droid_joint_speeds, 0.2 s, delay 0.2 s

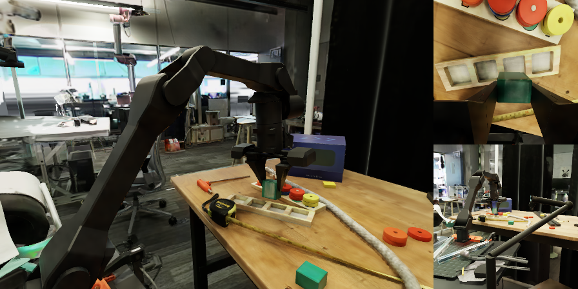R joints 6 125 118 -81 3 -10, 425 32 73, 3 -5 -100, 26 -96 6, 33. Camera 36 -327 283, 54 81 -21, 83 -56 -2

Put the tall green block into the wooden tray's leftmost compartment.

[0.16, -0.27, -0.50, 0.35, -0.43, -0.06, 1.00]
